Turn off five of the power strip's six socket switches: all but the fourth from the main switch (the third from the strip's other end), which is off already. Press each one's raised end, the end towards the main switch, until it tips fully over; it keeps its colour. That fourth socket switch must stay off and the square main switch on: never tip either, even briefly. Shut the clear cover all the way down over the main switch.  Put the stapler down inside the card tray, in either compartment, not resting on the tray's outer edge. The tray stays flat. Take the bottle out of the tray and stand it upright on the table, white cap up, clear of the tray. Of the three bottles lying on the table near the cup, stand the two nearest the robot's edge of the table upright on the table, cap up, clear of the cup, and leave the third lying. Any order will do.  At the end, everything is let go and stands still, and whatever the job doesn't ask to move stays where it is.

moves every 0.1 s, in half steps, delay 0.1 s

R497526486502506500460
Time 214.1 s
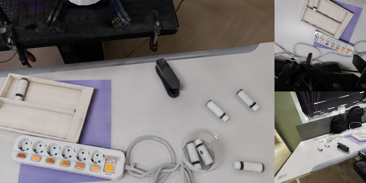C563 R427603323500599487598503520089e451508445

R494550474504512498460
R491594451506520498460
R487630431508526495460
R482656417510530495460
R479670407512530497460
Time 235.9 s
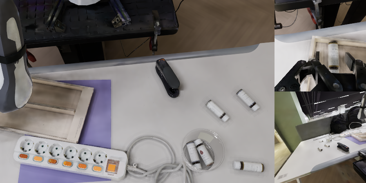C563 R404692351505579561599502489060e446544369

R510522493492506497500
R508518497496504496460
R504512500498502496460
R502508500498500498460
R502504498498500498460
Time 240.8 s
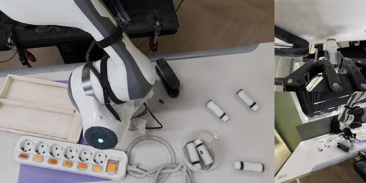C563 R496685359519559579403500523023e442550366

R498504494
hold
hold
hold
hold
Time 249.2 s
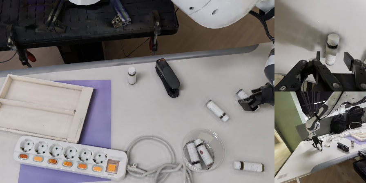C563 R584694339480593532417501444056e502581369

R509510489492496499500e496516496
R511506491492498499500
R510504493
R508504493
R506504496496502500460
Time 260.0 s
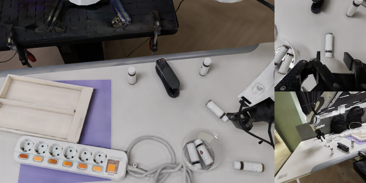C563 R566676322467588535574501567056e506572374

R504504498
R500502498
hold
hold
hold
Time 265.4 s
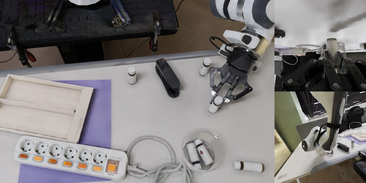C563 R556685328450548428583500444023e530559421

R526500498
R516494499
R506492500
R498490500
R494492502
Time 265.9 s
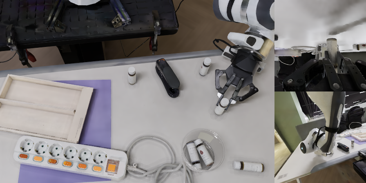C563 R560686328452547426584499445023e531562421

R492494503
R494496504
R496498504
R496498504
R496498504
R496504504
R496510504
R496514502
R496518502
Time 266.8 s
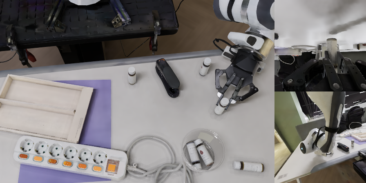C563 R560686328452547426584499445023e531562421

R496520500
R496522498
R496520496
R498520496
R500518496
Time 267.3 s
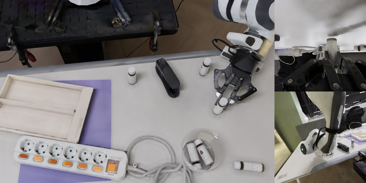C563 R559687328452547426584500446023e531562421

R502516496
R502516496500502498533
R502514496500502498533e506516506
R502514494500502498533e506514506
R504512496500502498524
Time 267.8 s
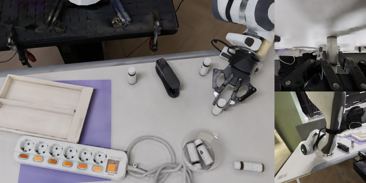C563 R559688329452546426584501446032e532563421

R504508496500502498514
R504506498
hold
hold
hold
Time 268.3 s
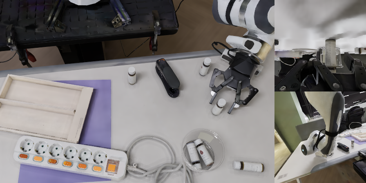C563 R559689328451547426583500444056e532565421

R500498502
hold
hold
hold
hold
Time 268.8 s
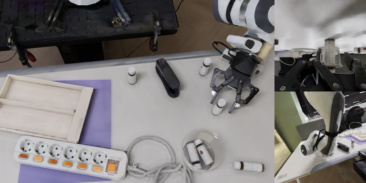C563 R560689328451546426583500445056e533565422

hold
R507474516
R514446529
R511418547518494501500
R500396562534488502500
R461396571558478504518
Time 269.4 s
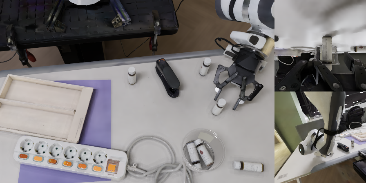C563 R563685330453548426585502447056e531561422

R427408577576470503519
R393426582590460500515
R374436585596454495505
R366444586595448489500
R368446587591442486500
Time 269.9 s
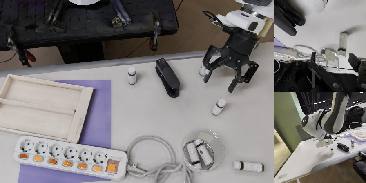C563 R553675339465577447593524474075e513535417

R381450583579442480500
R395454578569444479500
R413462568557448478500
R424468561549450479500
R439478550542454477500
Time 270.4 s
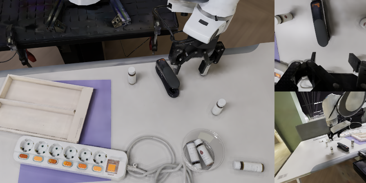C563 R533670349487597482597516516075e488519411

R447486544537456477500
R464488531525468482500
R479488519511480489500
R493486515504490496500
R501484514502494498500
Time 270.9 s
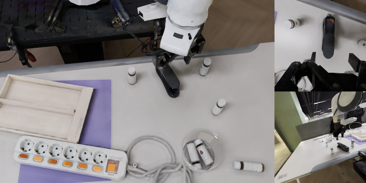C563 R525670353499600500593501537075e479516410

R503484514
R501484510
R497486508
R494488506
R494492504
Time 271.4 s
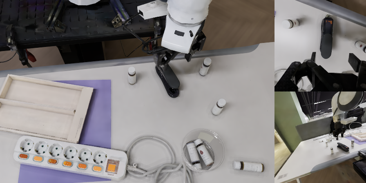C563 R526669355500600500592500540075e479515411

R496496504
hold
hold
hold
hold
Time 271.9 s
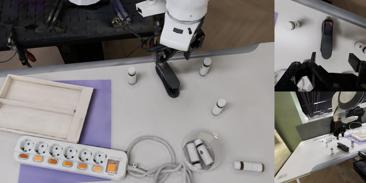C563 R525668355500600500592500539075e477514412

R502504498
R502502498
R502502498
R502502498
R502502498
R502502498
R502502498
R502502498
R502502498
R502502498
R502502498
R495532508
R487560521
R484596527
R482624531498502498500
R488628525
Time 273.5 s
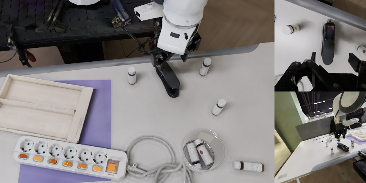C563 R523674357499600501592500539075e481517408

R495624516
R503600508
R510576499
R514546495
R514524493
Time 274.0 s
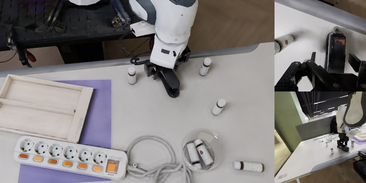C563 R521693361499600502592500539075e491527396

R512508495
R510502497
R508500499496502498460
R506500502496502498460
R504500502496502498460
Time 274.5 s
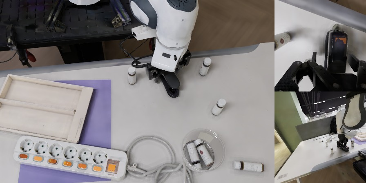C563 R522695360499600502592500539066e492530394

R500502502498500500460
R496502502498500500460
R494500500498500500460
R494500500500500500465
R494500500500500500465
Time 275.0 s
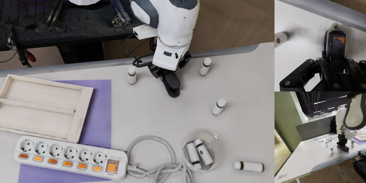C563 R523695360500600500592500539035e493530394

R494500500500500500465
R494500500
R494500500
R494500500
R496500502
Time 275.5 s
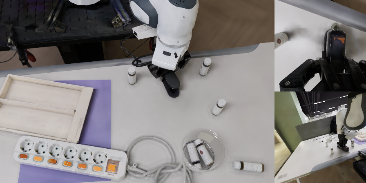C563 R523695360500600500592500539035e493530394

R496484502
R496470502
R494442500
R494416498
R481390493502506500490
R469372490500510500490
R447370486500524500490
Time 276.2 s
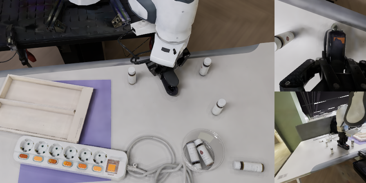C563 R521689359500600500593500537035e488525398

R433376485500534500490
R417390482502546500490
R408402478502554498490
R404416475502562498490
R402426475500566496490
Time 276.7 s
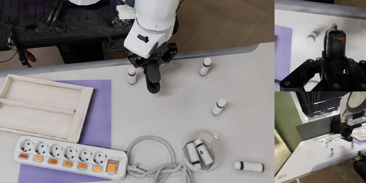C563 R506673353499600500599501514035e474514409

R402438473500568496490
R402444473500570496490
R402452469500570496490
R403456467500570496490
R401462465500572498490
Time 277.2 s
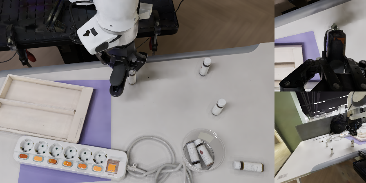C563 R485666347499600500596501471035e464511415

R401466463502572498490
R399470461502572498490
R399474455500572498490
R400478451500572498490
R400484447500572498490
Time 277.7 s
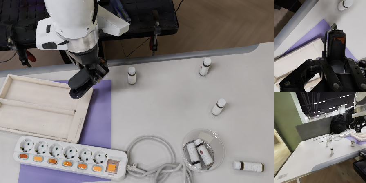C563 R464664342499600500572500431035e459510415

R400494445502574498490
R400504443502574498490
R402514441502574498490
R402520441502574498490
R403530439502572498490
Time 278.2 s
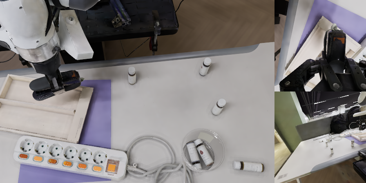C563 R444664335499600499534499406035e456512410

R405536438502572498490
R414544440502564498490
R424552441500558498490
R442556446500546498490
R458558451500536498490
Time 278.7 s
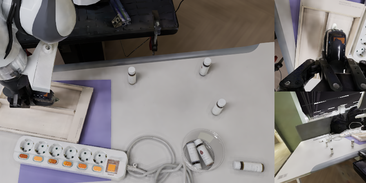C563 R425671330499600501492501400035e456518397

R481554455498522498490
R495548458498512496490
R507532463496506496490
R512516465496504494490
R514504467494502494490
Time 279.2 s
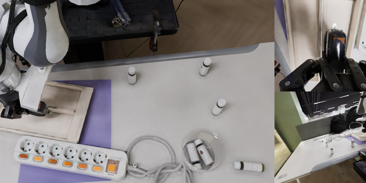C563 R419681328498600503480502402035e456524387

R514496469494500494490
R514494471494500494490
R514494473496500494490
R510494477496498494490
R507496485
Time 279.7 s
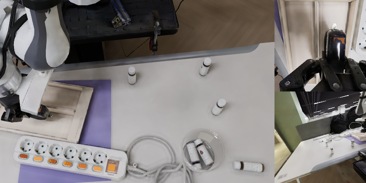C563 R420681325499600501479500402035e456525386

R504498494
hold
R502500504
R502502504
R502500504
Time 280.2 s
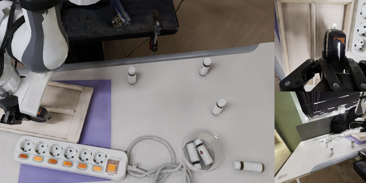C563 R421681324500600499480499402035e455525386

hold
hold
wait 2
R500518498
R500538496
R500556496
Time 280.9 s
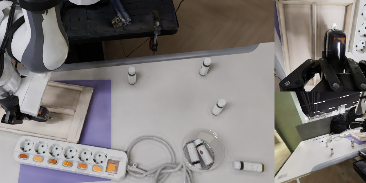C563 R421681324501600500480500402035e455526385

R496570494
R492566495
R489558493
R489544493
R491534491
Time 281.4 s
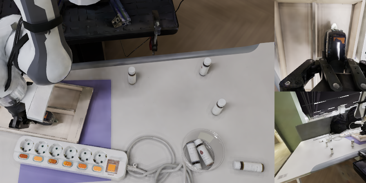C563 R422691325502600501480502402035e453531379

R493520492
R493512492
R494506494496498504515
R494504496496498504515
R496504496496498504515
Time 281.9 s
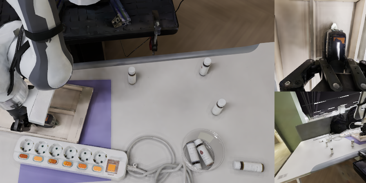C563 R422694324502600501480502402035e453534376

R496504498496500504515
R496506500498500504506
R498506504
R498506506
R500504506
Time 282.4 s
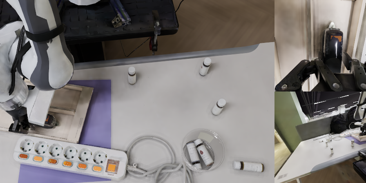C563 R421694323500600500481500402050e453534376

R502500504
R502498504
R502498502
R502498502
R502496502
R502496502
R502472502
R502448500
R502406502
R502370506
